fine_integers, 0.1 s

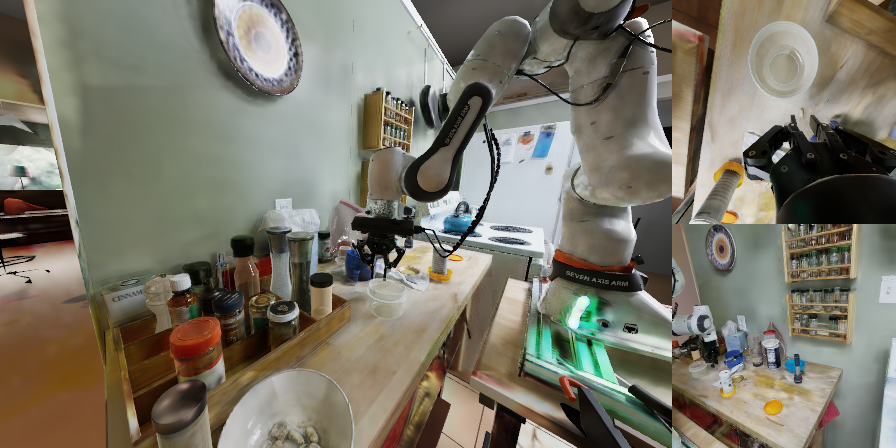R 407 238 55, -1 1 -100, 93 37 0, 31. Camera 109 742 316, 67 -72 -19, -73 -68 1
40655,23773,5467,-17581,-25873,-114,3056

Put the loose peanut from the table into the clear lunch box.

41511,23466,4673,-17484,-26093,-8,3000
